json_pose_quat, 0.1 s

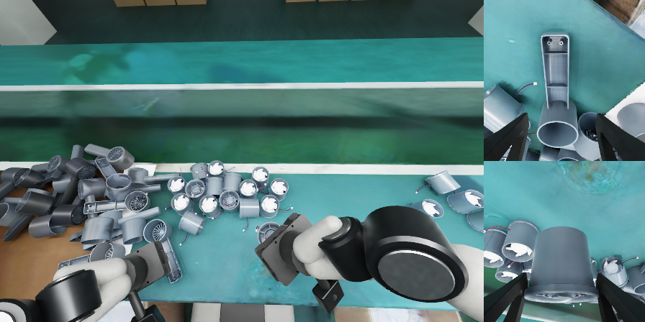R 312 -81 153, 25 24 -94, -65 76 2, 60. L 260 192 106, 15 7 -99, -50 86 -2, 57. Camera 259 -25 581, 50 4 -87, 2 -100 -3
{"right": {"position": [0.312, -0.081, 0.153], "rotation": [0.161, -0.342, 0.923, 0.070], "gripper": 0.060}, "left": {"position": [0.260, 0.192, 0.106], "rotation": [0.083, -0.261, 0.962, 0.013], "gripper": 0.057}}

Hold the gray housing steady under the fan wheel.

{"right": {"position": [0.309, -0.078, 0.152], "rotation": [0.166, -0.356, 0.918, 0.060], "gripper": 0.045}, "left": {"position": [0.260, 0.194, 0.102], "rotation": [0.085, -0.258, 0.962, 0.022], "gripper": 0.058}}
